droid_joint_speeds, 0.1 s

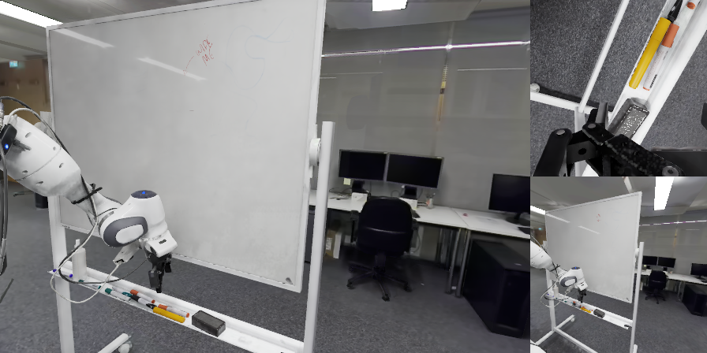R joints -15 -7 3 -147 12 154 42, 491 -104 177, 25 2 -97, 88 41 24, 88. Camera -180 -734 713, 91 38 -17, 39 -92 5

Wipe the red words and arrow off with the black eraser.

[-0.17, 0.63, -0.09, 0.29, 0.72, 0.37, -0.30, 0.00]
